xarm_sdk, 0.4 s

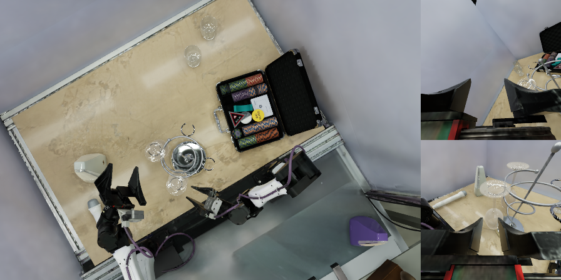R 109 31 186, 81 59 1, 58 -81 6, 40. L 287 155 403, 50 -80 33, -47 -57 -67, 87. Camera 174 -78 1572, 5 -4 -100, -52 -86 1
right.set_servo_cartesian([108.9, 30.7, 186.0, 83.0, -86.6, 132.9])
right.set_gripper_position(389)
left.set_servo_cartesian([287.2, 155.5, 403.1, -63.9, -41.4, -166.3])
left.set_gripper_position(840)

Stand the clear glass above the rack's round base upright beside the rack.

right.set_servo_cartesian([129.9, 34.7, 163.4, 94.2, -85.7, 119.1])
left.set_servo_cartesian([287.3, 155.7, 403.3, -63.8, -41.4, -166.3])
left.set_gripper_position(848)
